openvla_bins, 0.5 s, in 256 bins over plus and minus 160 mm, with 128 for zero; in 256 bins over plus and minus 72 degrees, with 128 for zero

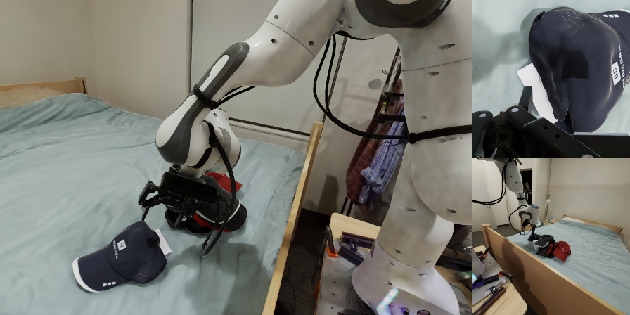R -208 178 651, -45 87 21, -84 -34 -42, 88. Camera 570, 9 -91 -41

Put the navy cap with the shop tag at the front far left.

128 128 128 128 128 128 254
